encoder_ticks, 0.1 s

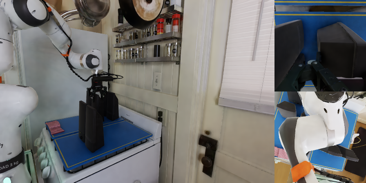R joints 57 7 -27 -120 4 126 -62, 489 288 201, 1 0 -100, -100 1 -1, 59. Camera 72 -646 444, 63 75 -17, 77 -64 3
2701,2133,1736,687,2091,3485,1340,59

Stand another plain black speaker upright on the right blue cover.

2701,2132,1736,701,2088,3466,1344,19
